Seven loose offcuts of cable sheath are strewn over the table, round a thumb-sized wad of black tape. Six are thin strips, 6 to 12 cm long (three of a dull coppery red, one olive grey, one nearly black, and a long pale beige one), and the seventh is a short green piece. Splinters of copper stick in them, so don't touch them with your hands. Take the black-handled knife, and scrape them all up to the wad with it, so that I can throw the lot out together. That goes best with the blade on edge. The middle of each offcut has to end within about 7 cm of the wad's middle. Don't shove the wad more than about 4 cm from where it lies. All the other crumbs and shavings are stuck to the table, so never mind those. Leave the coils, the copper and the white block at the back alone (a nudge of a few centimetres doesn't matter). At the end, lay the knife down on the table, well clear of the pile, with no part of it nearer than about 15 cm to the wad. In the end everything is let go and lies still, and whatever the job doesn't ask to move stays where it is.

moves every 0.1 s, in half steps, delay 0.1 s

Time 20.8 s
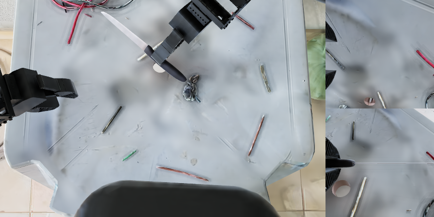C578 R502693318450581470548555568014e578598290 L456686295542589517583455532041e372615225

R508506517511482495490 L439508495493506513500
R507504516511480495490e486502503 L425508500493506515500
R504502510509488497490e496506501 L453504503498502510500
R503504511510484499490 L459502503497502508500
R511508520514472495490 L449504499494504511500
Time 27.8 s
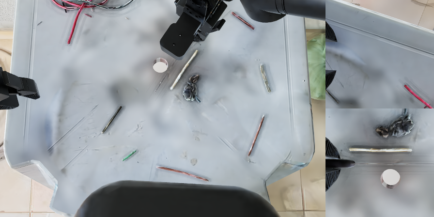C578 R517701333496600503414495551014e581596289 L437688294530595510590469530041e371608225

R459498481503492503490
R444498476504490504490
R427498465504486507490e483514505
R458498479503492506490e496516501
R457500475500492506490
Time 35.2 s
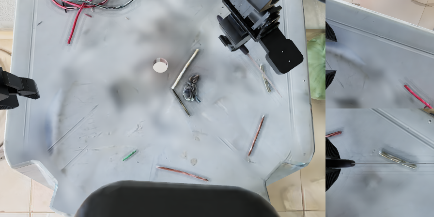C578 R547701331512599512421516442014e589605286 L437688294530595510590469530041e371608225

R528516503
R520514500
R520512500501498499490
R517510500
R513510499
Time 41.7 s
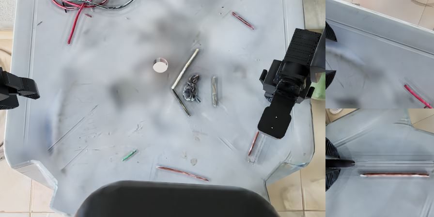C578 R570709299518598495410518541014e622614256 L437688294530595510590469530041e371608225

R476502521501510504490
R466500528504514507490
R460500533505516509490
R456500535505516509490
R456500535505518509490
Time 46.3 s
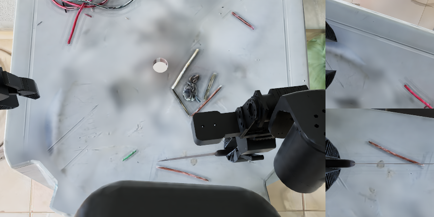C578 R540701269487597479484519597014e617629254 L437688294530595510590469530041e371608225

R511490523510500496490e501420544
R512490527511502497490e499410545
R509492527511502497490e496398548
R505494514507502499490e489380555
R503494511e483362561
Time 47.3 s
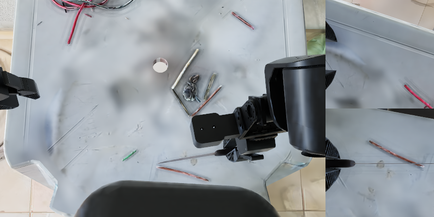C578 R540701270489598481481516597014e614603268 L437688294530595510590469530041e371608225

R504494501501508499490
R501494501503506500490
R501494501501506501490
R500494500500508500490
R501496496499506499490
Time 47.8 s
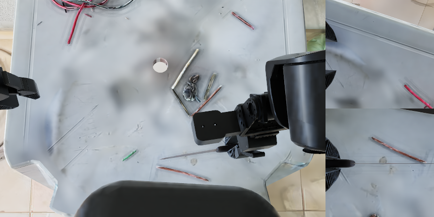C578 R541700271489598483482515597014e614600269 L437688294530595510590469530041e371608225

R500498497
R501498496
R500500494
R500500497
hold
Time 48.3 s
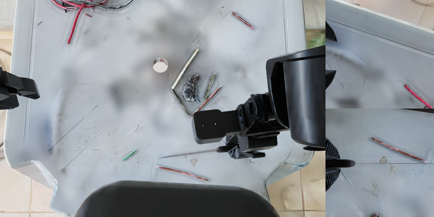C578 R541700271489598483484515598014e613599269 L437688294530595510590469530041e371608225

hold
R497502486499506496490
R496504476499512493490
R489506463496518490490
R488508453495524486490
R487510454496520487490e460516533
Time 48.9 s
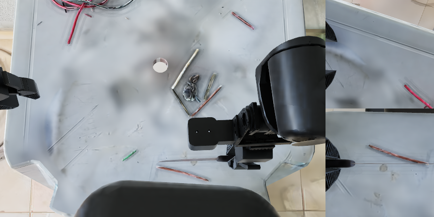C578 R541701264494598482497518598014e610603273 L437688294530595510590469530041e371608225

R489512466497516491490e466492528
R499512476499514490490
R500510480499510493490
R499510484499506496490
R499510487
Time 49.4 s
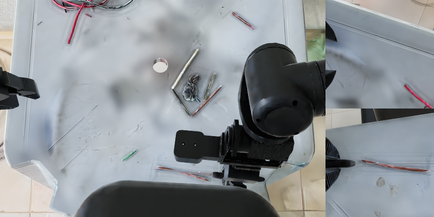C578 R539703256499598480511520597014e602605278 L437688294530595510590469530041e371608225

R499510487499502499490e489494508
R497510486500504497490e487492510
R500508489
R500510486497502497490
R500508489
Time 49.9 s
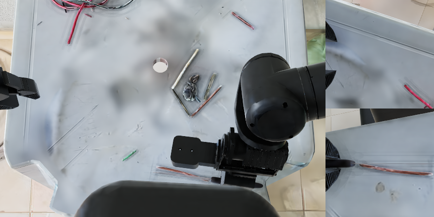C578 R538705253501598480514520597014e600605280 L437688294530595510590469530041e371608225

R500504494
hold
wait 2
R504504487
R510508476
R509510478
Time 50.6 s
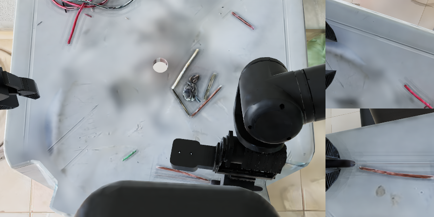C578 R539707251501598479514520597014e600606280 L437688294530595510590469530041e371608225

R503512492
R501510501
R500508506
R504504524504500499490
R505500543507500499490
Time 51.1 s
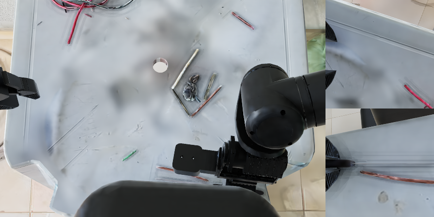C578 R540709251501598479514520597014e601608279 L437688294530595510590469530041e371608225

R506498564510500499490
R507498574511502500490
R505498548508502500490
R505498548507502499490
R507498565509500497490
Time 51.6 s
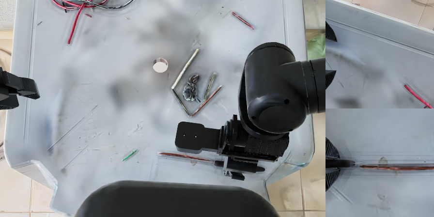C578 R541709263502599486515514598014e601605279 L437688294530595510590469530041e371608225

R503498552510500499490e494478506
R503498550508500500490e493476507
R509498561509500497490
R505498548509502497490
R506496547507500496490
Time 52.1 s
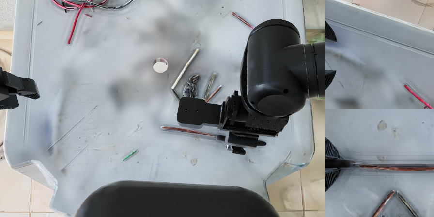C578 R543709278503600493515506599014e600601280 L437688294530595510590469530041e371608225

R507494562509500497490
R505494551509500497490
R504496530e491482505
R502498528504500499490e491482505
R504490521
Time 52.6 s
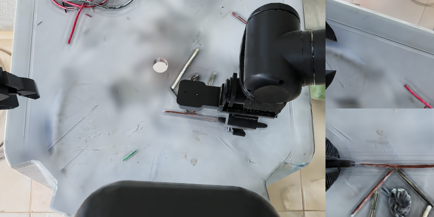C578 R544708288505600498515501599014e598598281 L437688294530595510590469530041e371608225

R501484501501500501490
R489462486
R478442477499502504490
R461460468496502504490
R453486460493504501490e461484521
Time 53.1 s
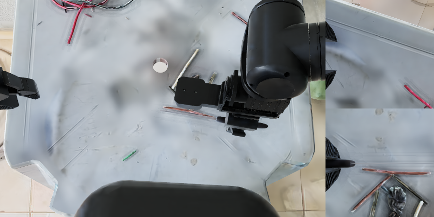C578 R541701285504600497517502599014e597594282 L437688294530595510590469530041e371608225

R447500454492504500490e450492526
R474500478
R471500475496504501490
R457500458493506501490
R449502450491504503490
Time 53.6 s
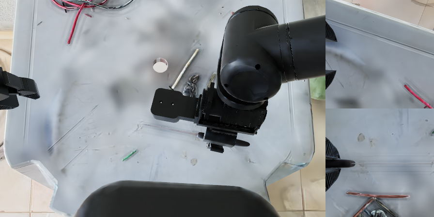C578 R530700275503600491521508597014e589592286 L437688294530595510590469530041e371608225

R471502473
R472504471494502500490
R457504458493504501490
R453504454493504501490
R471504473
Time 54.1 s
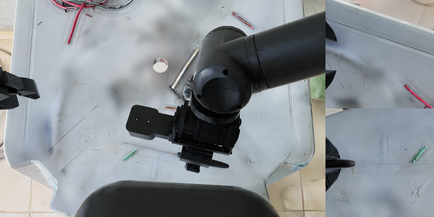C578 R519700264501599485524515596014e580594289 L437688294530595510590469530041e371608225

R479512478496502501490
R479518478
R482516478496502501490
R485514484
R488512487497502500490
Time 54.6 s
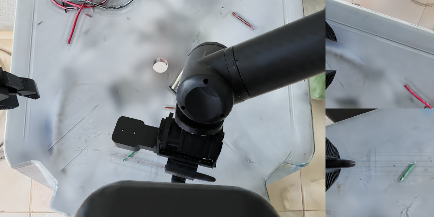C578 R513703259500598482525518595014e575598290 L437688294530595510590469530041e371608225

R489510488
R492508491e499526499
R492508491497502500490e501528499
R489506488
R490506493
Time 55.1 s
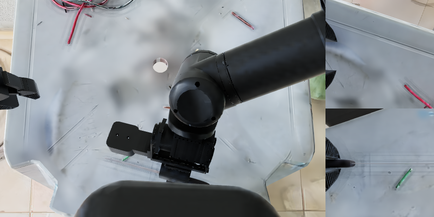C578 R511706256500598480527520594014e573603291 L437688294530595510590469530041e371608225

R493504493
hold
hold
hold
R503502494499496501490
R507506490499492501490
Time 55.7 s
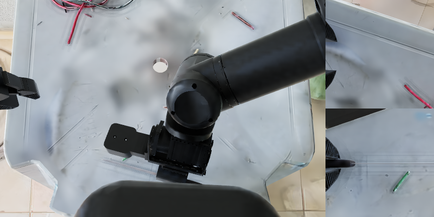C578 R510707255499598480526520595014e572604291 L437688294530595510590469530041e371608225

R506508492
R501510496
R504510501
R506508506e509520497
R514504514503508497490e524518493
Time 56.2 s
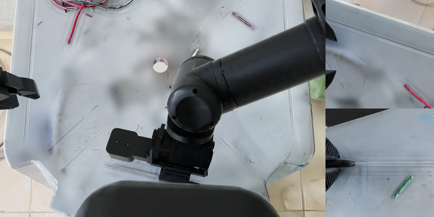C578 R511709254500598479523520595014e573605290 L437688294530595510590469530041e371608225

R517502523504514499490
R525500532507520499490
R533498537509524497490
R536498537509524497490
R533498540509524497490
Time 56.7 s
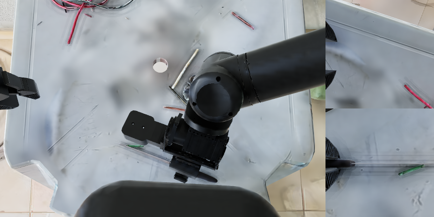C578 R517709262499599485539515591014e582607288 L437688294530595510590469530041e371608225

R532498539507524496490
R532498542509524495490
R530498543509524495490
R529498544509524495490
R529496547507524493490
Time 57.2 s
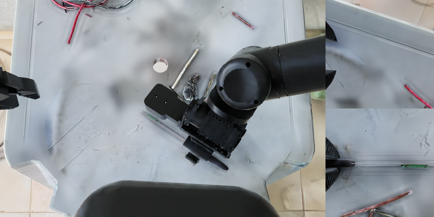C578 R525709272501600492558506581014e591604285 L437688294530595510590469530041e371608225

R529496547506524492490
R521496539506518494490
R514498526504512496490
R505490511501506499490
R500484503
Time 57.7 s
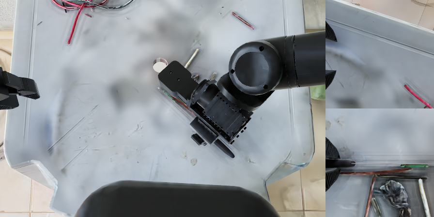C578 R530708280505600495570500571014e594602283 L437688294530595510590469530041e371608225

R504462507504500501490
R511442514
R526458539506496500490
R539486557506494497490
R541496557504496496490
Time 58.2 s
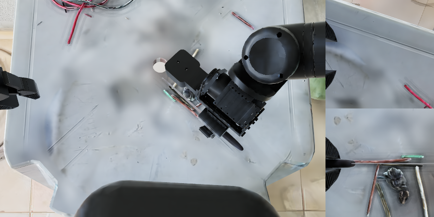C578 R534700284505600497569498573014e597597282 L437688294530595510590469530041e371608225

R544496557504496496490
R546498559506496494490
R543496559507496496490
R541496557506496497490
R544496560506496497490
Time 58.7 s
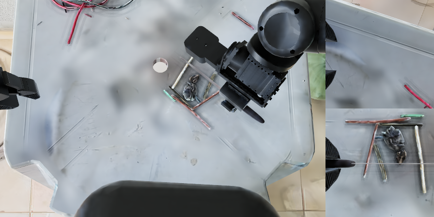C578 R545700298509600502564493576014e599595280 L437688294530595510590469530041e371608225

R541496557506496497490
R541494555504498496490
R544496557504496496490
R543496559506496497490
R541496555504496499490
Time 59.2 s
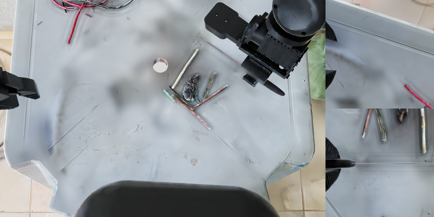C578 R556700312513599506560487579014e601594280 L437688294530595510590469530041e371608225

R546498553504496499490e503486497
R543498550506498497490e499484499
R547498555506496494490
R541500555504494496490
R539500549504496496490
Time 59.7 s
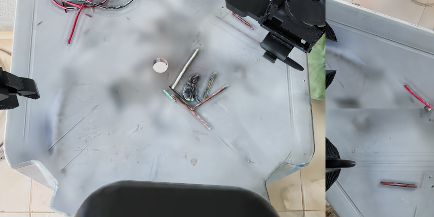C578 R567700326515598510556483581014e601592279 L437688294530595510590469530041e371608225

R523500530
R518508522
R517514523503498500490
R519516520
R515514513501498499490
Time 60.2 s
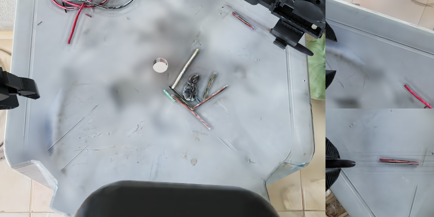C578 R573702334515598513554480582014e600593280 L437688294530595510590469530041e371608225

R512510513
R508508509
R510508510
R510508510
R510508510501498499490
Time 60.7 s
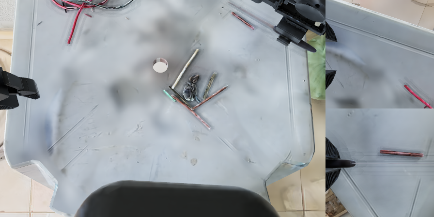C578 R576705337516598514553480582014e600594280 L437688294530595510590469530041e371608225

R508506509
R503504503
hold
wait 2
R501508499
R501516496
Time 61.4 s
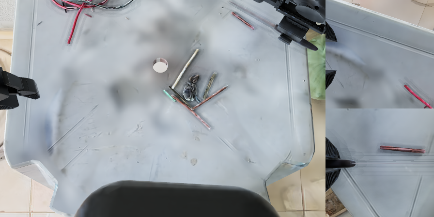C578 R577706338516598515552479582014e600595280 L437688294530595510590469530041e371608225

R499514493
R497508491
R486504477497502503490
R474502461494502503490
R466500450493500504490
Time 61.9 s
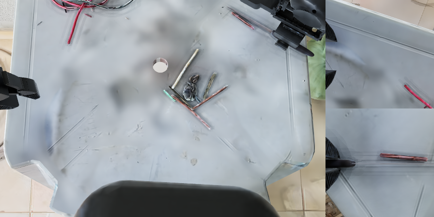C578 R575709334516598513553480582014e600596280 L437688294530595510590469530041e371608225

R459500443491498505490
R474500458494498506490
R474498458494498506490
R467498448491500505490
R471500461493500504490
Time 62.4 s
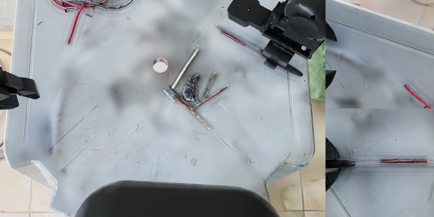C578 R567709322512599507554488583014e602596279 L437688294530595510590469530041e371608225

R474500461494500503490
R466498447493500504490
R473498457494498506490
R475498460494498503490
R466496447491500503490
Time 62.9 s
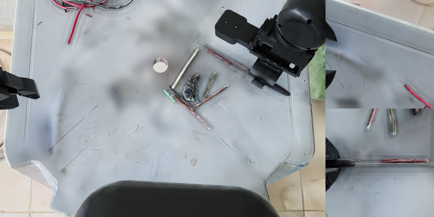C578 R560709311508600501554494584014e602597279 L437688294530595510590469530041e371608225

R471496458491498503490
R484498474
R483498477497500503490
R488492484
R500484500
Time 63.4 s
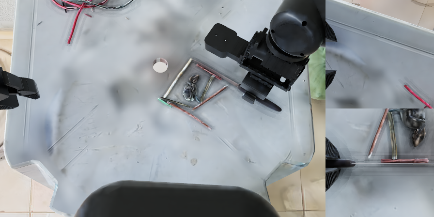C578 R554708302507600496554500584014e602597279 L437688294530595510590469530041e371608225

R497452500501500501490
R489426494503500503490
R469414480
R458416462
R462432467
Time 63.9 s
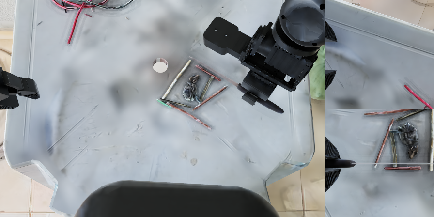C578 R550694298505600496555500583014e603590277 L437688294530595510590469530041e371608225

R474448475
R488474487e490468498
R496492499e494482500
hold
hold
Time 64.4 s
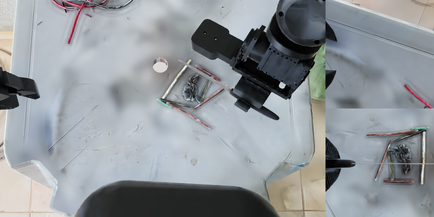C578 R546685294505600497554500584014e601583277 L437688294530595510590469530041e371608225

hold
R488508487500504500490
R472518474500508500490
R461530460499512499490
R456536454499514499490
R465530458499512499490
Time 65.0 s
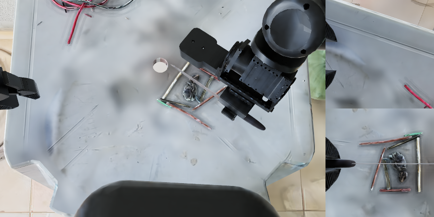C578 R539689289505600497561499579014e598584279 L437688294530595510590469530041e371608225

R465530458497512500490
R457534455497514500490
R461530457497512500490
R467530463497510500490
R471530467499510499490
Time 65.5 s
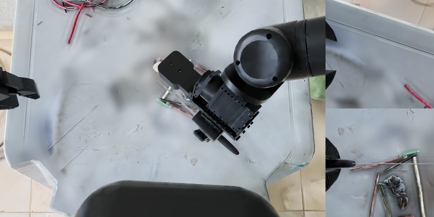C578 R529697280505600496570499571014e592589284 L437688294530595510590469530041e371608225

R475528468499506499490
R481524474499504501490
R485516481499504501490
R490514484
R490512487499502499490
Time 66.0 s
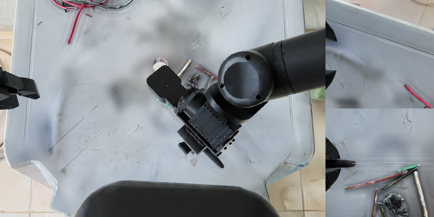C578 R523703274505600496574500567014e588594286 L437688294530595510590469530041e371608225

R492512489
R490512490500502500490
R493512493
R493510490500502500490
R493508490
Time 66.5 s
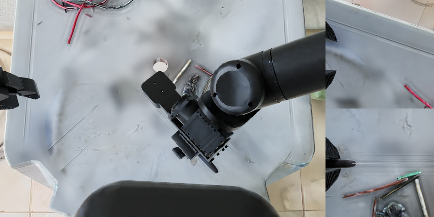C578 R521705272505600496575499566014e586597287 L437688294530595510590469530041e371608225

R496506493
R499502496
hold
hold
R501510499
R501518499
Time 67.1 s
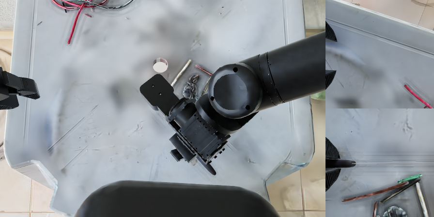C578 R520706271505600496575499566014e585598287 L437688294530595510590469530041e371608225

R503516500
R504510504
R507504507497510500490
R510500510497520500490
R512498516499528499490
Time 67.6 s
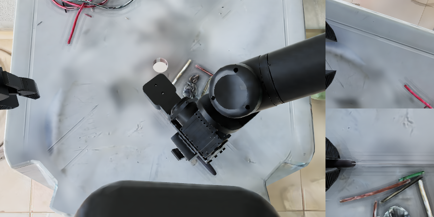C578 R521709272505600494578500562014e586600287 L437688294530595510590469530041e371608225

R514498514499532499490
R511500512500524500490
R506500506500516500490
R500492500500508500490
R496484496
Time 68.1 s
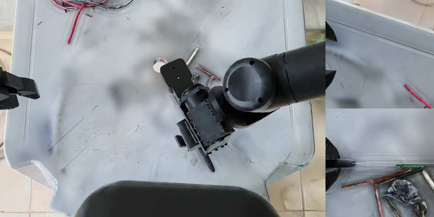C578 R524708275504600493589499545014e591600285 L437688294530595510590469530041e371608225

R501454499
R508428506503500503490
R528416520
R545416523
R542432526
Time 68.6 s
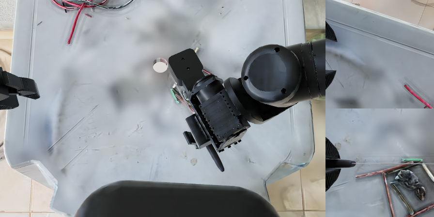C578 R528694276504600493589500545014e598592281 L437688294530595510590469530041e371608225

R531446520
R515472510
R503490506
hold
hold
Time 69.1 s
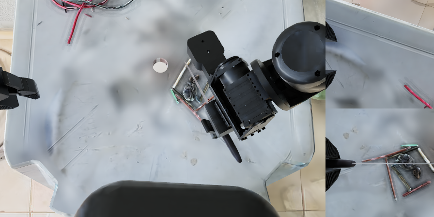C578 R533685279503600494590500545014e605586276 L437688294530595510590469530041e371608225

R517508512503502497490
R534518523506506494490
R550528532507510490490
R556532535509512489490
R552532531507512490490
R550530529507510490490
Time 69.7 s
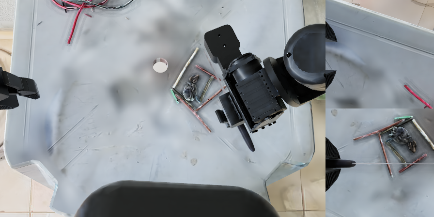C578 R543691286510600501592491539014e608588274 L437688294530595510590469530041e371608225

R555532534509510489490
R552530531507512490490
R555526531503512489490
R559524535500514486490
R556520535500512486490
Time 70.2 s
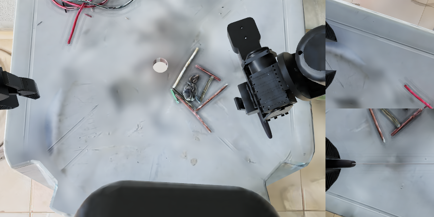C578 R556697294520598505593480529014e610590272 L437688294530595510590469530041e371608225

R555520531499512487490
R555518531499512487490
R548516529499510487490
R534512520499508490490
R522518512497506494490
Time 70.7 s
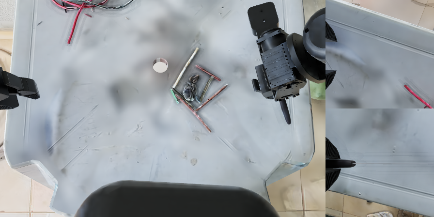C578 R569701302530595502593470521014e609591273 L437688294530595510590469530041e371608225

R517524509
R514524506499502496490
R513518504
R510516504
R510514504500502497490
